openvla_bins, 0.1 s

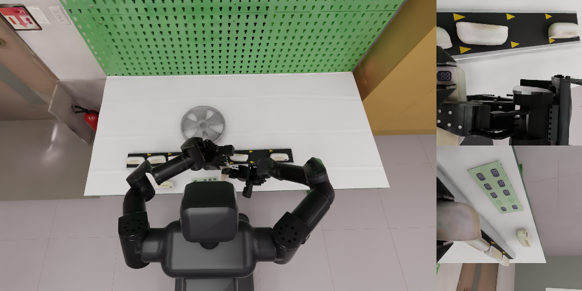R 41 153 1340, -85 3 52, -48 -43 -76, 38. L 33 96 1334, 49 42 77, -15 91 -40, 19. Camera 1427, 1 -40 -92

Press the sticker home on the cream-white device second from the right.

128 128 128 128 128 128 0 124 125 123 128 128 128 66
